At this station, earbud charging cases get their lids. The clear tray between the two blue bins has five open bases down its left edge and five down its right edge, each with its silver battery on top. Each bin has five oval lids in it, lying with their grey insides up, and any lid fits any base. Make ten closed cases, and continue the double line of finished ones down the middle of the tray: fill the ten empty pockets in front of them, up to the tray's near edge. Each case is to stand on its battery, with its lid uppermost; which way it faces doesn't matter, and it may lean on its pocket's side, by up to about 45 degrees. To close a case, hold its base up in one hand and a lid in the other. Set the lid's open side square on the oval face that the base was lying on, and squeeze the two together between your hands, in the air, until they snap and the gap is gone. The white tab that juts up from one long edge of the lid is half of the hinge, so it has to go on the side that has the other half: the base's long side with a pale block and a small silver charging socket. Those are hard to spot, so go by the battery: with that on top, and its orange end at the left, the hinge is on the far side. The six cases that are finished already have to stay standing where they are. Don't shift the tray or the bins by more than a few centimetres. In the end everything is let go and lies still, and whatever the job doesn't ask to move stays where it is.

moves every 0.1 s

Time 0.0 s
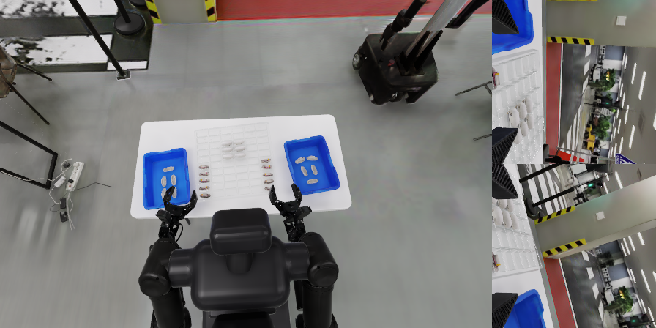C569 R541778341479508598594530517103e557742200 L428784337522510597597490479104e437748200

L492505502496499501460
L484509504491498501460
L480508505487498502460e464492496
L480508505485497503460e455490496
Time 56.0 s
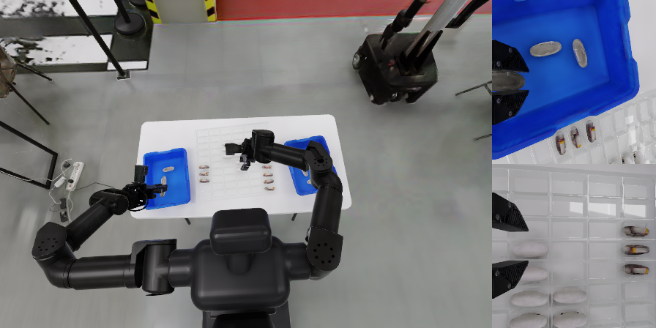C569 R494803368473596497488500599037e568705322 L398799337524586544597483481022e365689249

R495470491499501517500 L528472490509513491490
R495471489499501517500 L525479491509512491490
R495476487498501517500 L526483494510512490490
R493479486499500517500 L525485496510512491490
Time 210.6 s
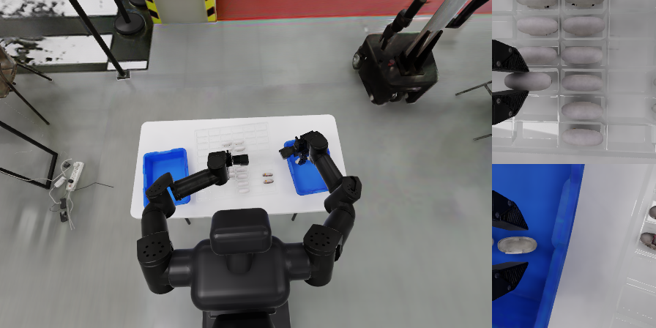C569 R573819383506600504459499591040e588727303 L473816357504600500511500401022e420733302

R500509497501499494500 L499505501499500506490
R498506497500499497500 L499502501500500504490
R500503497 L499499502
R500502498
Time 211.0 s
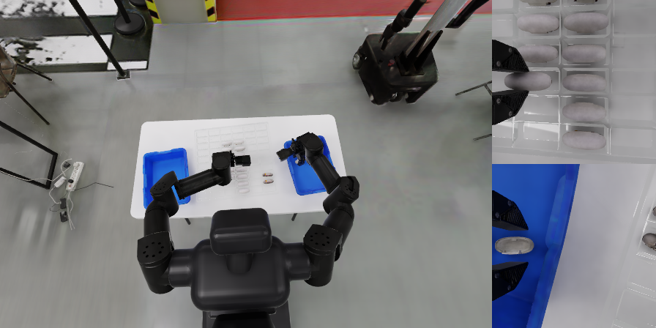C569 R572820383510599504458500591040e587728303 L473817357499600500512500401022e424732303

R501501499
R501501499
R501502498
R501501499
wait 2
R501506499 L500505500
R502510500 L500509500
R501511500 L500511498
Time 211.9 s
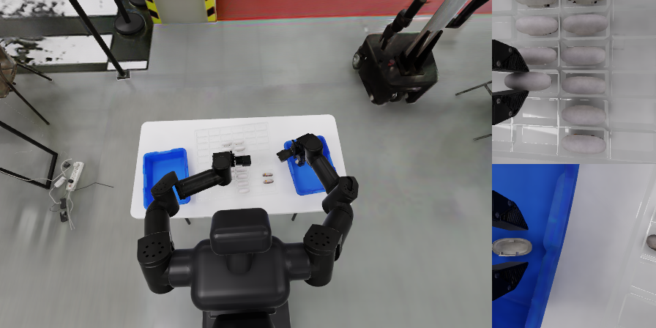C569 R573823383510599504458501591040e586728303 L473818358499600501511501401022e424733303

R500509500 L500510498
R500505501 L500507498
R499504501 L500507498
R500505502 L500508498
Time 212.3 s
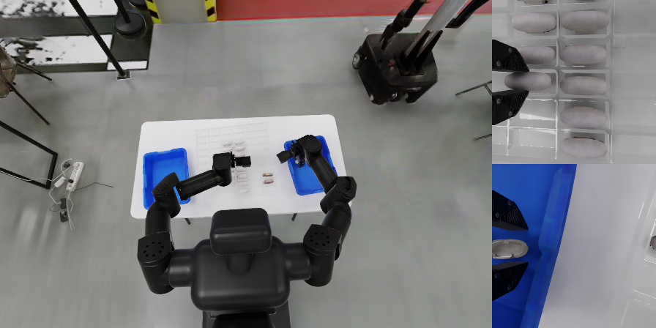C569 R573826382510599504458501591040e584729304 L473821358499600501511501401022e425734302

R500506502 L500509498
R500504502 L500507498
R499501502 L500504498
R499499502 L500502498
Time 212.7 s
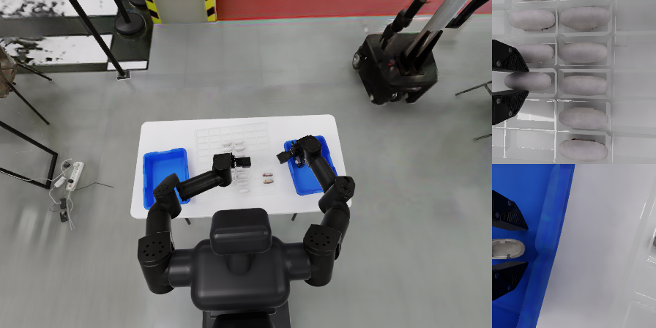C569 R573827382510599504458501591040e583729305 L473823358499600501511501401022e426734302

R499499502 L500502498
R499499502 L500502498
hold
hold
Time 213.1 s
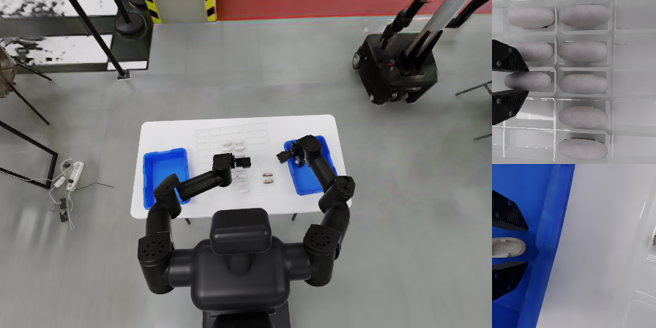C569 R573827383510599504458501591040e583729305 L473823357499600500511500401022e426735301

hold
hold
R500500500501499500474 L500500500499500500516
R500500500501499500474 L500500500500500500516
R501494498500500500481 L500492501500500500513
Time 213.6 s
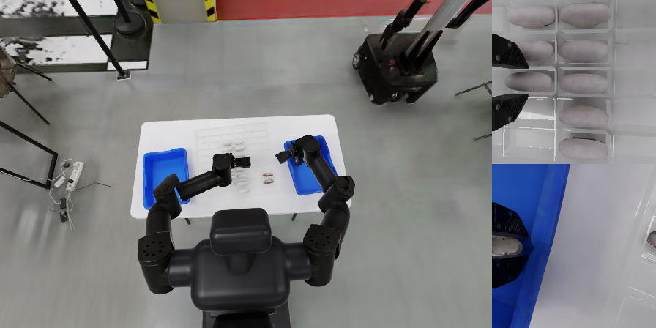C569 R572827383510599505457500590022e584729304 L473823357499600499512500401034e425734301

R504487497499501499493 L501486501500500500506
R497471497498501507493 L501477501501500495500
R492458496497502514493 L503470500501501490500
R492450495498504516490 L504468499501500485500
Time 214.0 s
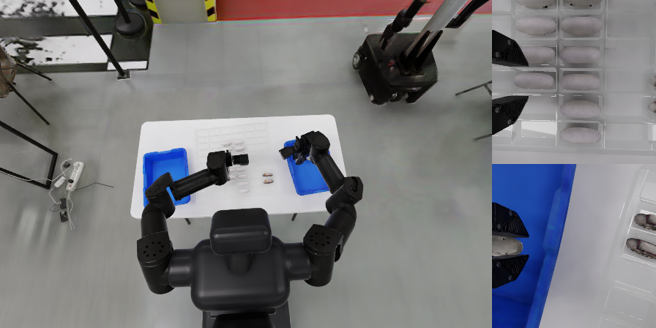C569 R569814380497600500460499591022e590726302 L475813357509600501511500401037e418733300

R485448491498503517490 L507469496501501483500
R482454486497503518490 L509472493501500482500
R480460484496503517490 L512472492501500482500
R480470483496503517490 L513477490501500482500
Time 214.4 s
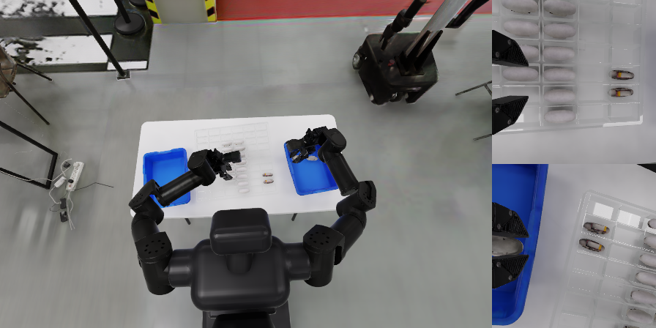C569 R560796374470595494465495593022e598724297 L480801354535594502510499400037e407735293

R480477484497503517490 L514480491501500482500
R482483482496503517490 L513486490501500482500
R480485481495503517490 L512489491501500483500
R480488480495503517490 L512492489500500483500
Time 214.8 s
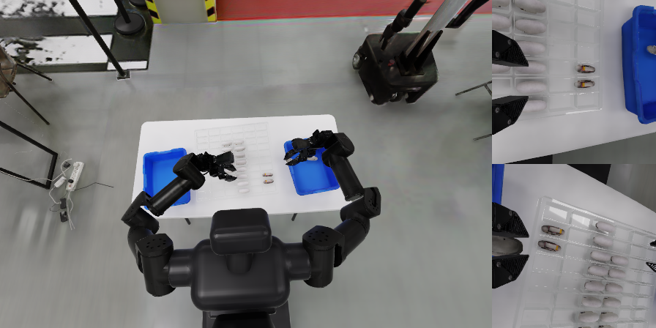C569 R550789367446583490471493595022e602725292 L486795351558582504508499400037e402740282

R479490479496503517490 L513492490500500482500
R479492479496503517490 L513494490500500482500
R478493479496503517490 L512496491500500483500
R477493480496503517490 L513497491500500483500
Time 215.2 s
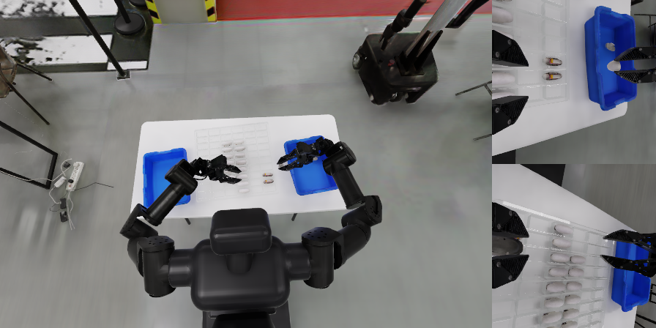C569 R539784359425565488477492597022e603729285 L493791348577563505507499400037e401745273

R477494480495503517490 L514497493500500483500
R475494481495503517490 L516498493500500483500
R471494481496503517490 L517498494500499483500
R469494481496503518490 L517499494500500483500
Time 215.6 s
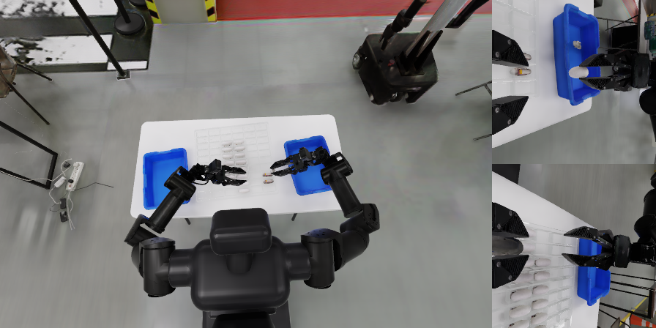C569 R529781351411544488484494598022e602734279 L500788345591542505506500400037e404750267

R471495482495502517490 L516500495500500483500
R482499489497501510490 L510502497499500490500
R485499493498502509490 L509502498499500492500
R483496495498503511490 L511497499501500489500
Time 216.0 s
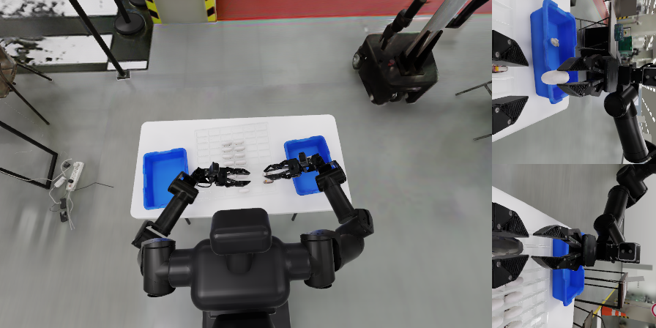C569 R521780347404527489487496599022e599740276 L505787345597525506506500400037e410753265

R482499492497502511490 L511501498499500490500
R489499495498501507490 L507503498499500494500
R491499497498501506490 L507501500500500494500
R491498498498501507490 L508500499500501493500
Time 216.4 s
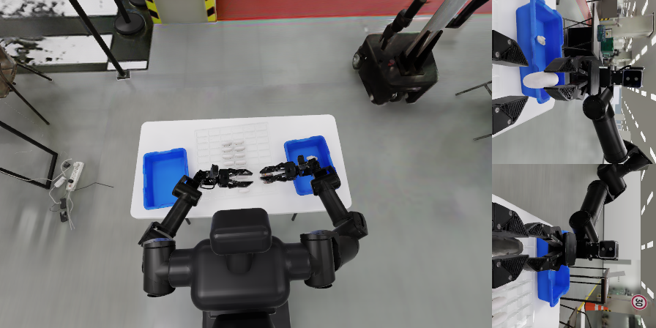C569 R516779346402516490490498599022e595743275 L509787344599515505505500400037e415756265

R491500497498501507490 L509501499500501493500
R492500497499501507490 L508500501500500494500
R494499498499501505490 L506499501500500496500
R494500499499500503490 L506499501
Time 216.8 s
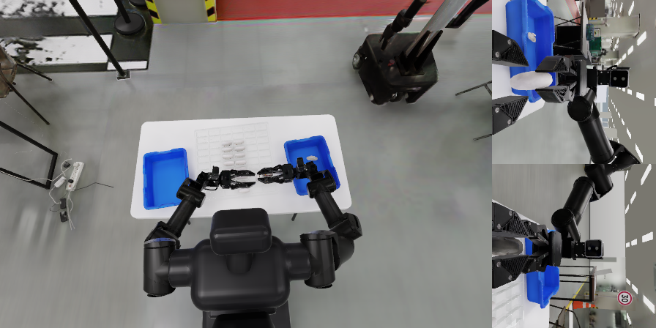C569 R513779345401508491491499600022e592746274 L512788344600508505505499400037e420757266

R493499499499500502490 L507499502500500498500
R493498499 L506499501
R496498499 L503500500
R497499499
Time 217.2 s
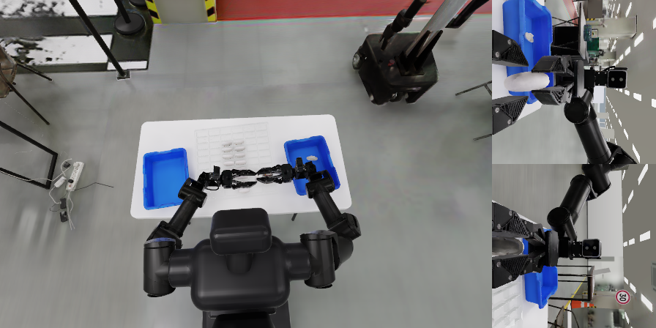C569 R512779345401506491491500600022e591747274 L513787344600506505505499400037e421757267

R498499499
R498499499
R498499499
R498499499
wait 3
L500501501500500499463
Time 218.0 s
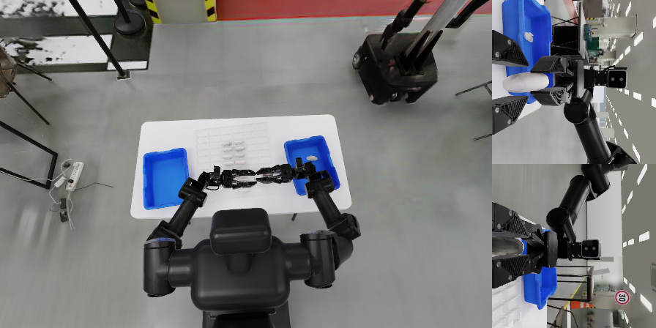C569 R512779345401506491491500600022e591747274 L513787344600506505505500400032e422757267

L500503501500500499463
L500503502500500500474
L500502502500500501478
L500502502500499501478
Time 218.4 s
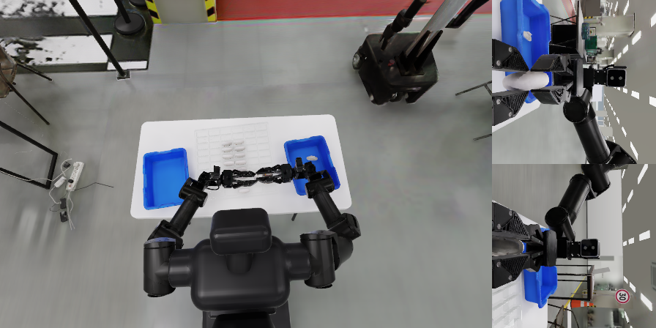C569 R512779345401506492492500600022e591747274 L513787344600505504504500400023e422757268

L500502501500499500478
L500502501
R500500498 L499502501
L499502501
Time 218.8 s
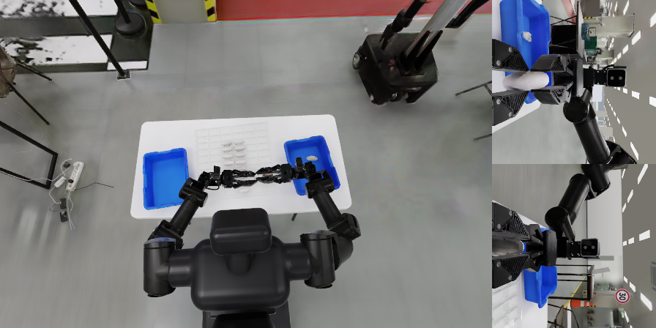C569 R512779345401506492492500600022e591747274 L513787344600505504504500400023e422757268

L500502501
L500502501
L500502501
L499502501
L499502501
L500502501
R501501498500500500514 L498502501
R503501499500500499512 L496502501
R510502500501499492509 L488502500
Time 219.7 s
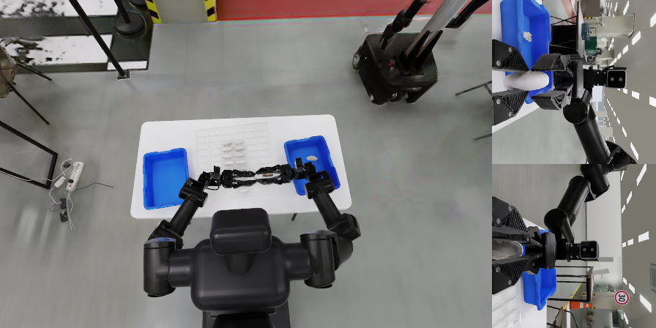C569 R512779344401508490490500600031e592746274 L513788344600505504504500400023e422757267

R518504504502500486500 L479501500
R525506507503501482500 L473500501
R525507508503500481500 L474500499500499499490
R524510509503500480500 L474502498
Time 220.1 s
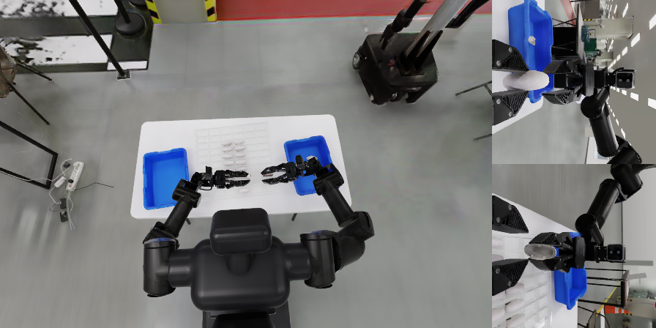C569 R520783345406532490489500599032e601739274 L503788344600504505505500400023e418756266

R522513511504500480500 L473503497500499498490
R518515511504500480500 L473503498
R515516512503501480500 L473504498500499499490e490497499
R511517512503500481500 L475503499
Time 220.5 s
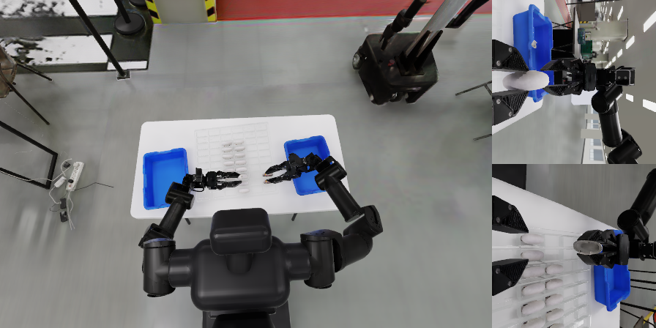C569 R526791348419558490488500599032e605733276 L493788343600502506506500400023e414756265

R509519512504500481500 L478505498500500499490
R508519512504500480500 L484502499
R508519511503500480500 L487501501500499499490
R506519511503500481500 L492499501
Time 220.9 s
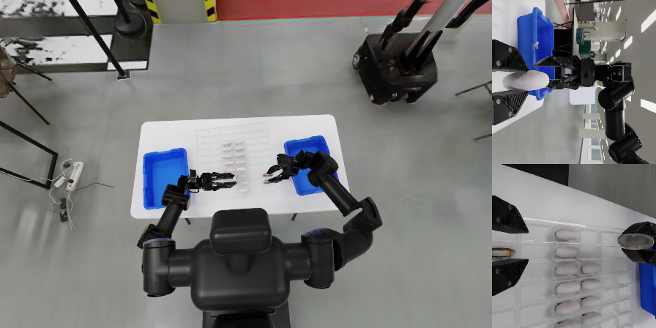C569 R529801351440579492487500599032e604731281 L488789343600500506506500400023e413755265

R503519509504499482500 L496500501
R500519507504499482500
R501520506503500482500
R499519505503499483500
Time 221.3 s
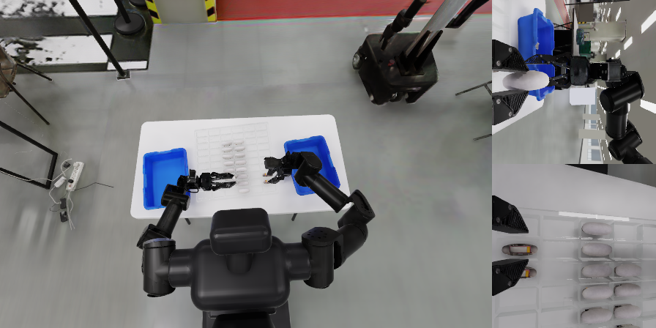C569 R531810353464593495486500599032e600732287 L487789343600500507507500400023e413755265

R499516505503499484500
R499511504502499489500
R499509504502499491500
R502509506502501490500
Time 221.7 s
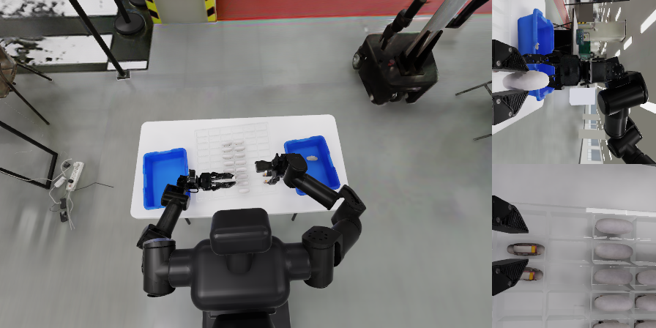C569 R531816353481598497484500599032e594734291 L487789343600500507507500400023e413755265

R500508505502500491500
R501506505502500492500
R502504505502501495500
R501504505502500494500
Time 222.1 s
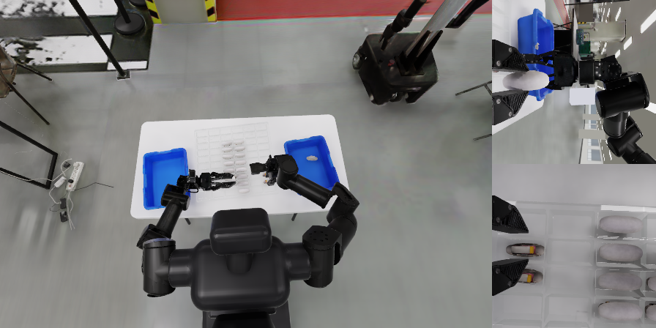C569 R531818353491600498484500599032e590735294 L487789343600500507507500400023e413755265

R503506505502500491500
R500505504502500491500
R502502505502500495500
R501500505
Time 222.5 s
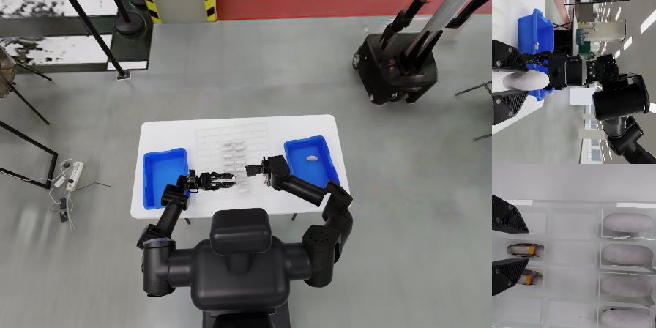C569 R531820352500600499483501599032e586735297 L487789343600500507507500400023e413755265

R503499506
R503499506
R503498506
R502498506
R502499504
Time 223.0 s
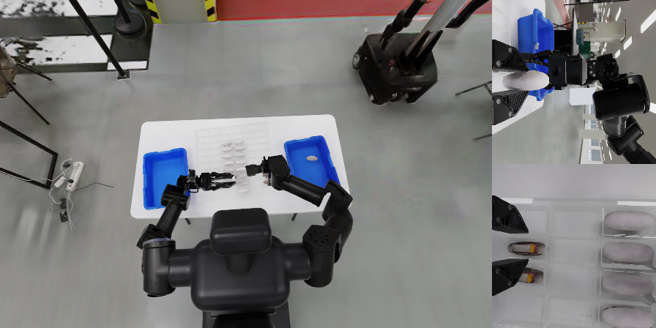C569 R531820353500600500483500599032e586735297 L487789343600500507507500400023e413755265

R502500503
R501500502
R501499501
hold
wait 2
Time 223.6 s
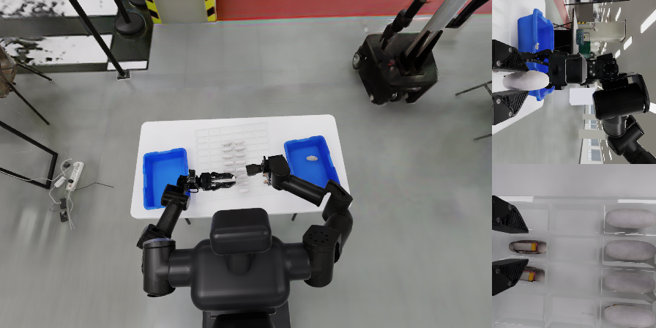C569 R531820354500600500484500599032e586735297 L487789343600500507507500400023e413755265

R501502500500501500485
R501504500500502500485
R500507500499502500489
R498509498
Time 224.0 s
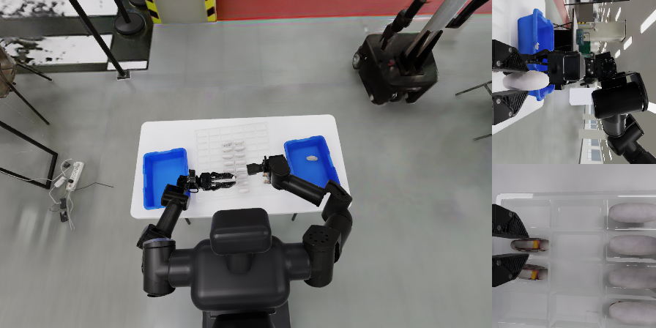C569 R532821355500600500486500599019e586736297 L487789343600500507507500400023e413755265

R497507498
R498507497
R497509497
R497508497
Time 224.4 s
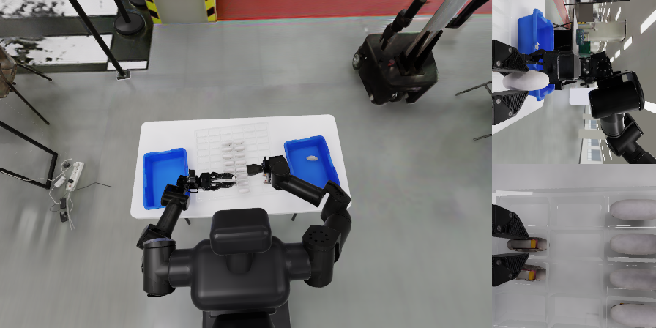C569 R532824355500600500486500599018e585736297 L487789343600500507507500400023e413755265

R497505497
R497503497
R497502497
R497502497
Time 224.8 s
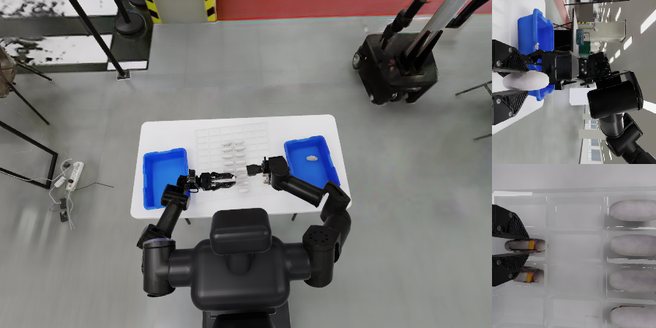C569 R532824354500600500486500599018e584737297 L487789343600500507507500400023e413755265

R498501498
hold
hold
hold
R499500500500500500482
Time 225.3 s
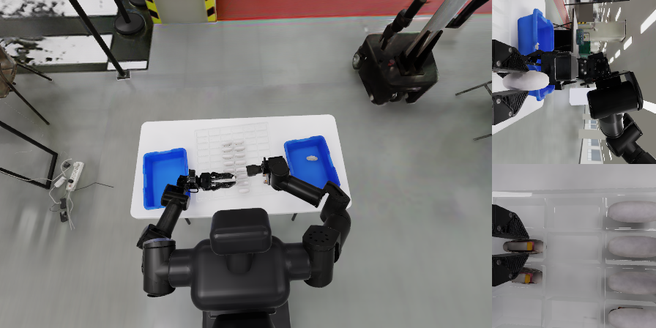C569 R531825354500600500486500599015e584737297 L487789343600500507507500400023e413755265

R500500500500500500482
R500494501500500500488
R500488502500500500488 L500500499500501500490
R500478504501500500488
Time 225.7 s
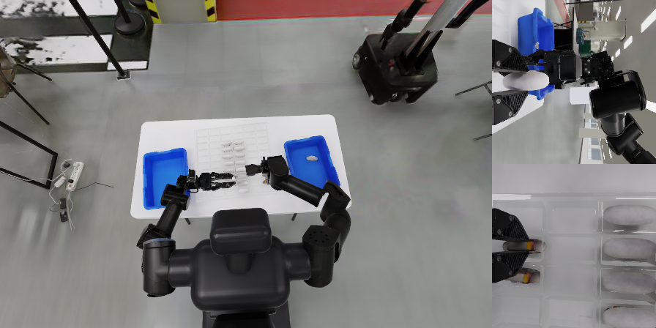C569 R530822354500600499486501599012e585736297 L487789343600500506506500400023e413755265

R502471505
R499468505500500507490 L501500500500501500490
R496468504499500514490
R497468504499502517490 L501500500500502500490
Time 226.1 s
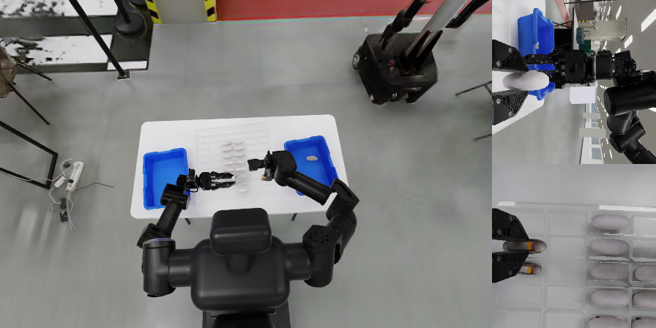C569 R527809354485599497485501599012e590733296 L486789343600500505505500400023e413755265

R493470501498501518490
R492473500498501518490
R490475499498501519490 L500500499500501500490
R490481497498501519490
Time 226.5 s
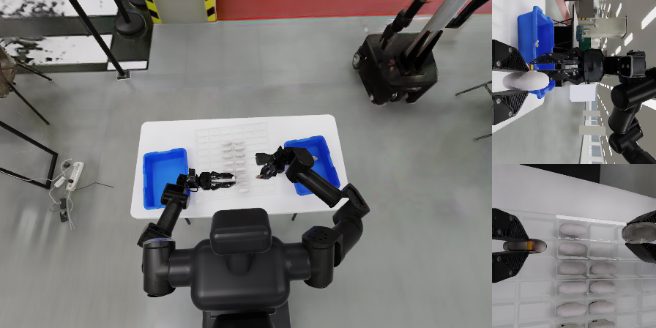C569 R520798352458590492484501599012e597733290 L487789343600500504504500400023e413755266

R492486497498502518490 L500500500500502500490
R493490496497502518490
R493491496497501518490
R493493497497501518490
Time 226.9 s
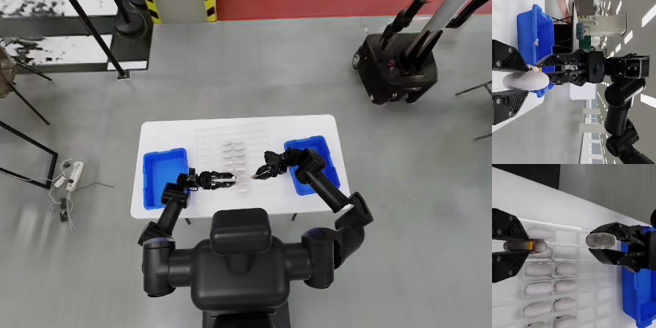C569 R514793350434574489484501599012e598735284 L487789343600500503503500400023e414754267

R491494497497502518490 L500500499500502500490
R486494496496501519490
R485494495496501519490e486518490
R485495496497501519490e483519491
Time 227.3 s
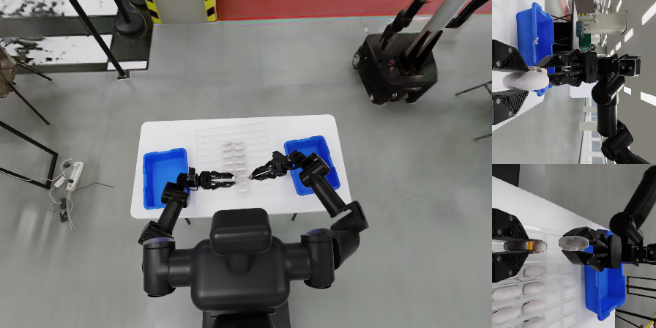C569 R508789348416552486484501599012e595741280 L487789343600500502502500400023e414754268

R484496496497501519490
R485497497496501519490 L500501500500502500490
R486498497496501518490
R492501499498501511490
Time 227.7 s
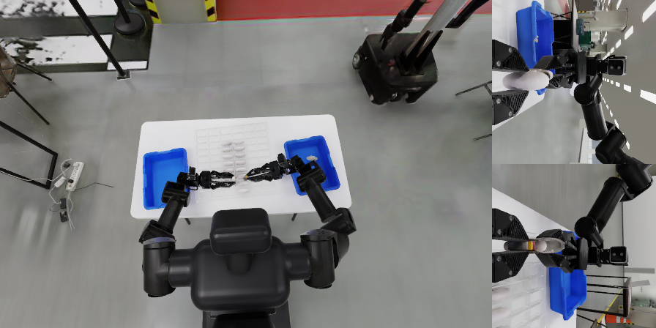C569 R501788346405528485484502599012e587747279 L487789343600500500500500400022e415754269

R493501499498500508490
R492498499498500509490
R491499500498500509490
R494499501499500508490
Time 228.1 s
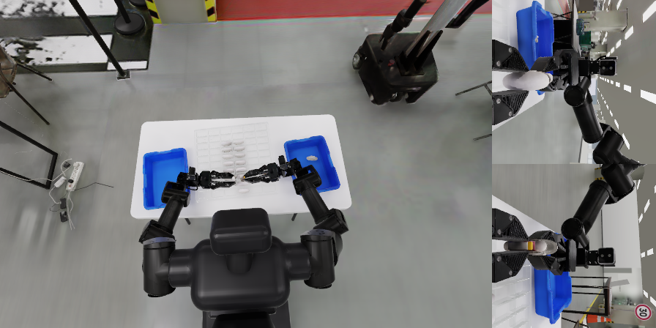C569 R498787345402515484484502599012e580750279 L487789343600500500500500400022e415754269

R496499501500501505490
R496498501499501507490 L500499500500501500490
R494498500498500510490
R493501500498500510490
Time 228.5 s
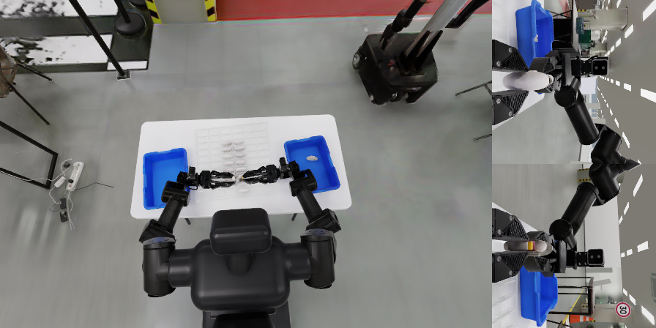C569 R495787344401503484484502599012e574752280 L487789343600500500500500400022e415754269

R498500503499501505490
R501500503
R501498502
R501499502
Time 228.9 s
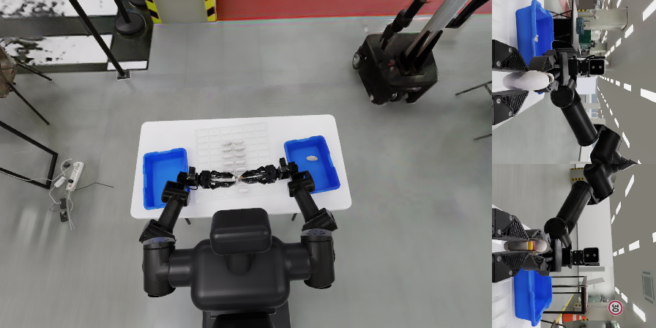C569 R494787345401500484484503599012e572753281 L487789343600500499499500400022e415754269

R502500501
R502500501
R502500501
R502500501
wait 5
R498501499
R496502498
R494501498
